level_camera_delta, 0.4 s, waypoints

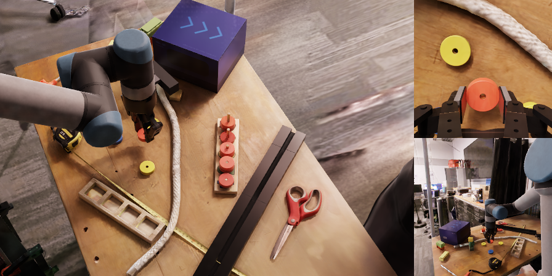R -152 1131 854, -1 100 0, 64 0 -76, 33. Camera 1181, 0 81 59, 100 0 0

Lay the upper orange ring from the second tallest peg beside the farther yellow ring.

R490504499500504500467
